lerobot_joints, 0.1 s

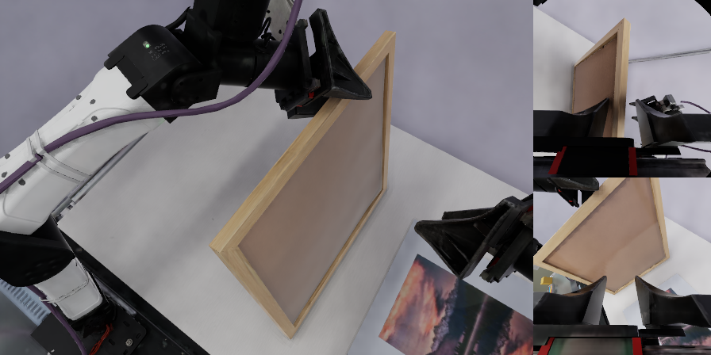R joints 9 97 108 -47 -52 -4, 383 -106 350, 35 87 -36, 77 -48 -42, 58. L joints -17 103 118 -38 21 -60, 453 79 391, 71 -59 -37, 4 -50 87, 57. Camera 137 -6 756, 37 26 -89, 57 -82 0
{"right_j1.pos": 8.8, "right_j2.pos": 97.0, "right_j3.pos": 107.9, "right_j4.pos": -46.9, "right_j5.pos": -52.2, "right_j6.pos": -4.0, "right_grip.pos": 66, "left_j1.pos": -17.0, "left_j2.pos": 102.7, "left_j3.pos": 117.9, "left_j4.pos": -38.5, "left_j5.pos": 21.4, "left_j6.pos": -60.2, "left_grip.pos": 65}

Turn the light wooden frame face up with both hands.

{"right_j1.pos": 8.8, "right_j2.pos": 102.4, "right_j3.pos": 107.4, "right_j4.pos": -55.9, "right_j5.pos": -53.4, "right_j6.pos": -23.1, "right_grip.pos": 66, "left_j1.pos": -19.6, "left_j2.pos": 104.8, "left_j3.pos": 123.7, "left_j4.pos": -44.9, "left_j5.pos": 16.0, "left_j6.pos": -54.0, "left_grip.pos": 64}
